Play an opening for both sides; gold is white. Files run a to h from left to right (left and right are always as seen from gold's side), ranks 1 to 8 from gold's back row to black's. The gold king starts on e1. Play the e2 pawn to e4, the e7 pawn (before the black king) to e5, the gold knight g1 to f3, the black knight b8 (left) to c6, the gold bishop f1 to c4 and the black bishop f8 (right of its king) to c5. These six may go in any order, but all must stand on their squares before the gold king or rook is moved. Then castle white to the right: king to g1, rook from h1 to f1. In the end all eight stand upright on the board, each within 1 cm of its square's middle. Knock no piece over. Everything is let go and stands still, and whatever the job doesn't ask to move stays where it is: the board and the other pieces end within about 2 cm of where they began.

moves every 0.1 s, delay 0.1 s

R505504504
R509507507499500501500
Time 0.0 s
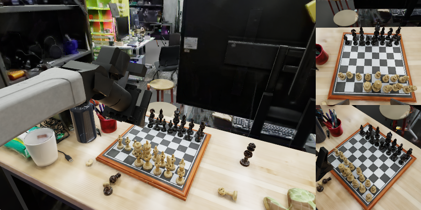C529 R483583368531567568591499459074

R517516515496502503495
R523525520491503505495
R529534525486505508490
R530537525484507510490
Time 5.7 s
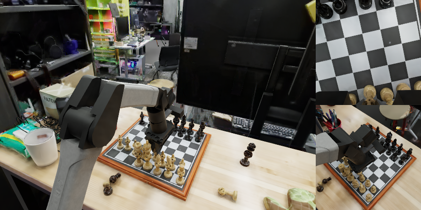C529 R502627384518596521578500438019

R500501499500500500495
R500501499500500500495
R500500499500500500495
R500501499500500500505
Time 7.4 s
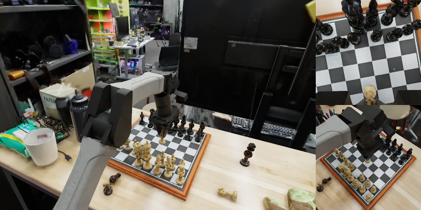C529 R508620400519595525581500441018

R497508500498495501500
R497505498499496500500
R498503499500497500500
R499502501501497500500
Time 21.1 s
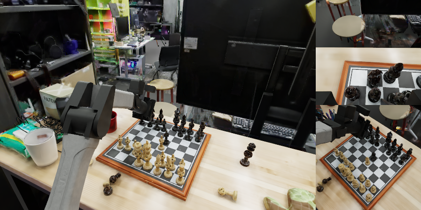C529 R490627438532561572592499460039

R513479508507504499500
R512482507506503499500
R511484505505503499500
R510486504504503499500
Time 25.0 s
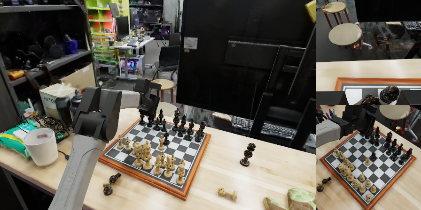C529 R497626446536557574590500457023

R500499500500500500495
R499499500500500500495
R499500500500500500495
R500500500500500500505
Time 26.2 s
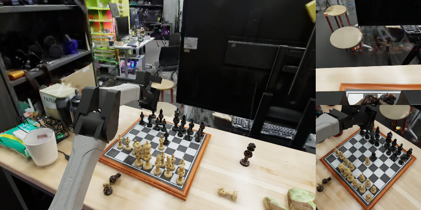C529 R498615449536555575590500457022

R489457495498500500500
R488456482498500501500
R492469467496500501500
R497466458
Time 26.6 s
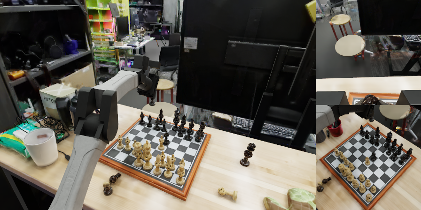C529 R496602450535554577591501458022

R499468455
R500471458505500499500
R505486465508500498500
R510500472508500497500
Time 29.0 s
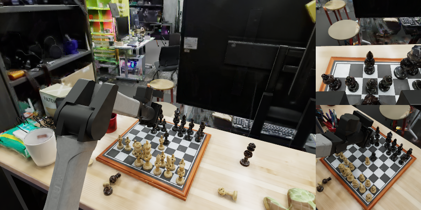C529 R499625427534557575591500458022

hold
hold
hold
R499500500500500500521
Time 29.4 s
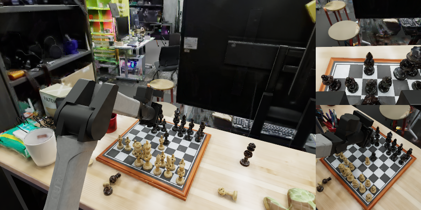C529 R499625427534556575591500458022

R499500500500500500521
R499500500500500500514
hold
hold
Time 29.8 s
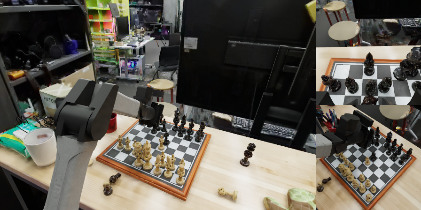C529 R499625428534556575591500458043

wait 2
R496488493502500499500
R493477486504500499500
R493468476505498498500
R496453474508497497500
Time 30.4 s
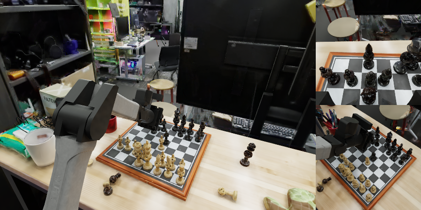C529 R498628423534559574591500458043

R503440480513494496500
R513437484515492496500
R527443491515491495500
R534451496513489495500
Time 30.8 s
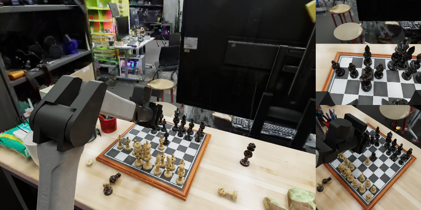C529 R499617415531552579593502463043

R541470507511487496495
R545484516510485497495
R551489529511484497490
R552496533511484497490
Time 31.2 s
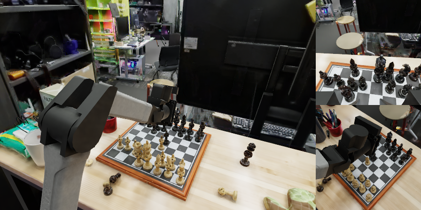C529 R514611415525544586596503471034

R545501533509485497490
R539499534509487496500
R525496531508489496500
R515495527506492497500
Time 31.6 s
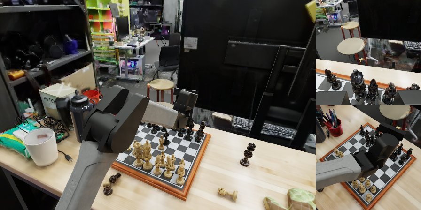C529 R531616424517537591598504481021

R505493517504494498500
R502491511503496498500
R500490505502498499500
R501491504
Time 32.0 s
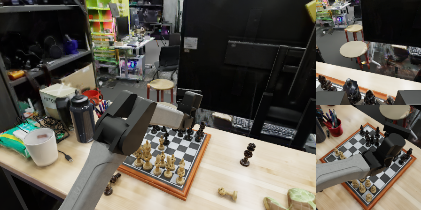C529 R533617429512534593599503486022

R501491504
R501491504
R501492504
R501496502
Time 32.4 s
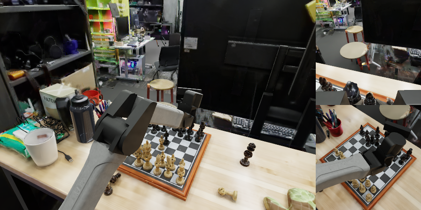C529 R534615429512533594599503486022

hold
R499504499
R499505499
R499505499
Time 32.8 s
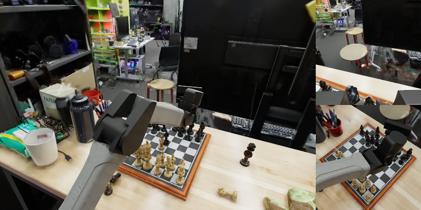C529 R534613430512532594599502487022

R499504499
R500502499
hold
hold
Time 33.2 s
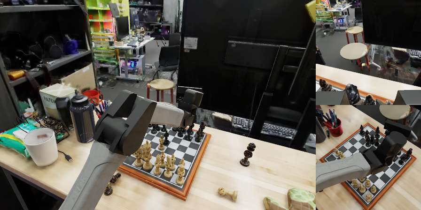C529 R534614430512533594599502487022

R498505504
R497509509
R499511511
R501511513
R500504512
R500497510
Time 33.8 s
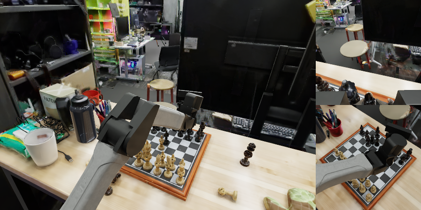C529 R534620431511535593599504487022

R501493508503501498500
R502491506503501498500
R502492505503502498500
R502492505502502498500
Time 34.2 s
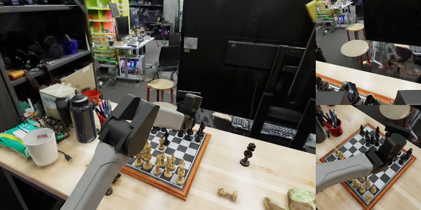C529 R534621432510535593599504488022

R502493505502502498500
R502492505502501498500
R502493505502501498500
R502494504
R501497502
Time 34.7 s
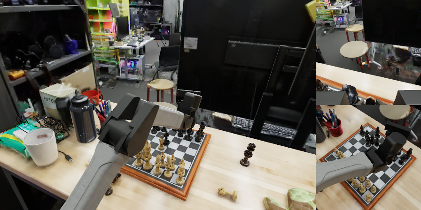C529 R534620433511534593599503487022

hold
hold
hold
hold
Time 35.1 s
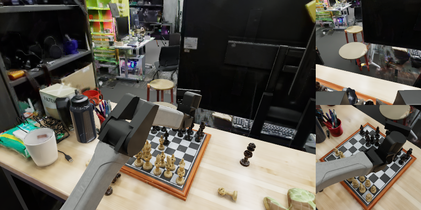C529 R534619434512533594599501486022

R500501499500500501495
R500501499500500501495
R500501499500500501490
R499501499500500501493
R500501499500500501493
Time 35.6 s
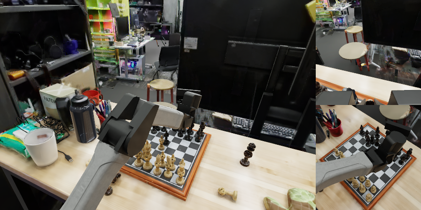C529 R534619434512533594599502486013

R500501499500500500494
R500501499500500500495
R500501499500500500495
R500502499500500500505
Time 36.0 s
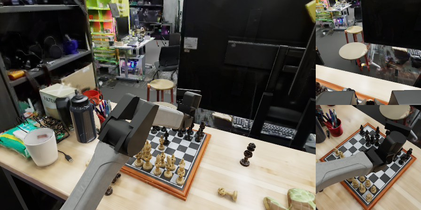C529 R534618434512533594599502486012

R499502499
R499502499
R499502499
R502490498
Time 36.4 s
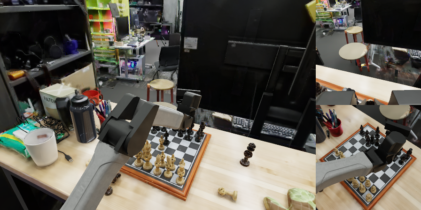C529 R534619434512532594599502486012

R504479496501500499500
R505470497
R503462500
R507463507
R511465515500500500500
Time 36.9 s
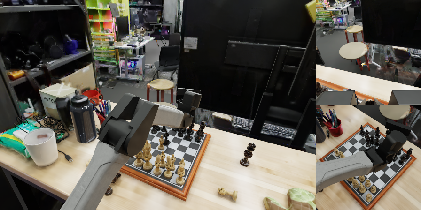C529 R535617434512533594599502486012

R512459520
R509465519
R504469506495501504500
R502469495494502505500
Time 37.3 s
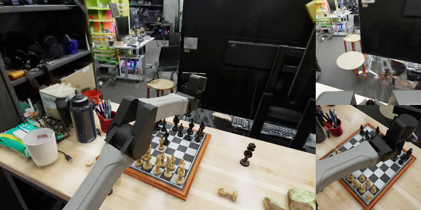C529 R540600441514527595599499486012

R495457479495503504500
R492444468497503502500
R483451457497503502500
R478447451499503500500
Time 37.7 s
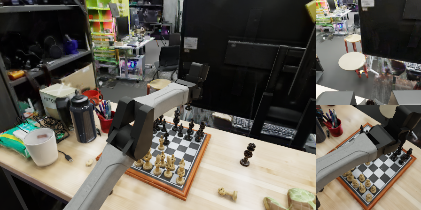C529 R538592439513531594599502486012

R469453450502504498500
R464458457506504495500
R456476466507504495500
R452489474507504495500
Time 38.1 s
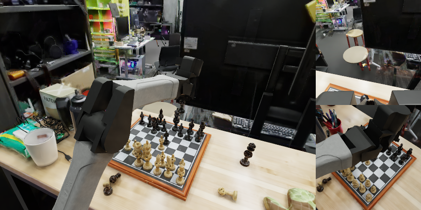C529 R529586424514536592599504483012

R446503485507503495500
R445511490507503495500
R452515496508504494500
R460516500509505494500
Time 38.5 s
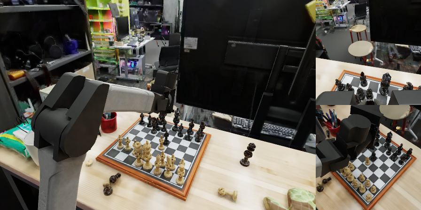C529 R507598415514538591598504483012

R472521507509505495500
R480525512508505496500
R491517515508505496500
R499516515506504497500
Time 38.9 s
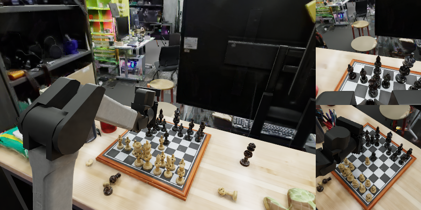C529 R495611415515538591598503482012

R503509510505503497500
R504500507505503498500
R504494505505502498500
R502496504503502498500
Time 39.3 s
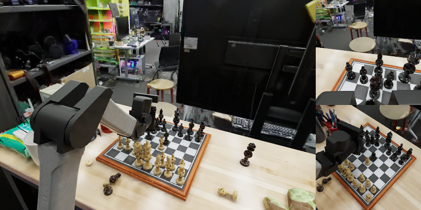C529 R494618418518535592598502480012

R501499503
R501501501
hold
hold
